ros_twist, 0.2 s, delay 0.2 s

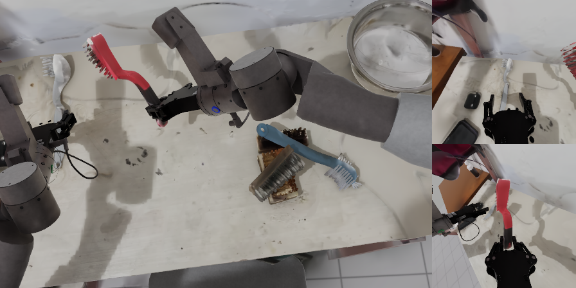R 459 97 138, 22 67 -71, 65 -65 -41, 25. L 462 316 97, 72 17 -67, 23 -97 0, 69. Camera 147 -5 850, 31 0 -95, -7 -100 -3

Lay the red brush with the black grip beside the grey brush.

right_twist: {linear: {x: 0.007, y: 0.087, z: -0.074}, angular: {x: -0.06, y: 0.31, z: -0.60}}
right_gripper: {position: 0.000}
left_twist: {linear: {x: 0.000, y: 0.000, z: 0.000}, angular: {x: 0.00, y: 0.00, z: 0.00}}
left_gripper: {position: 0.070}
